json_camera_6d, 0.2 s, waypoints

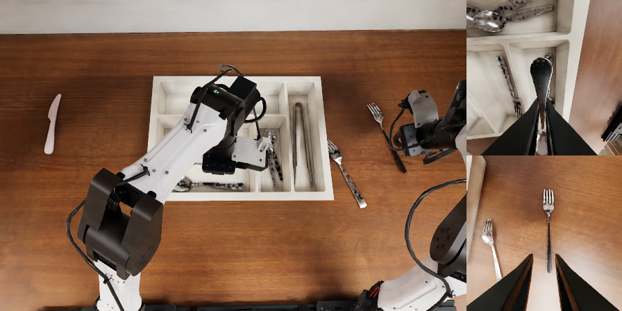R 398 -39 882, -14 2 99, 96 -23 14, 34. L -29 21 837, -4 41 91, -6 91 -41, 10. Camera 886, 1 -37 -93
{"right": {"position": [0.398, -0.039, 0.882], "rotation": [-0.228, -0.974, -0.012, 0.964, -0.227, 0.141], "gripper": 0.034}, "left": {"position": [-0.029, 0.021, 0.837], "rotation": [0.998, 0.066, 0.009, -0.057, 0.912, -0.407], "gripper": 0.010}}

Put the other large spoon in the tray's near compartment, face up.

{"right": {"position": [0.410, -0.031, 0.897], "rotation": [-0.285, -0.958, 0.020, 0.952, -0.281, 0.126], "gripper": 0.035}, "left": {"position": [-0.028, 0.007, 0.843], "rotation": [0.997, 0.061, 0.052, -0.037, 0.924, -0.382], "gripper": 0.000}}
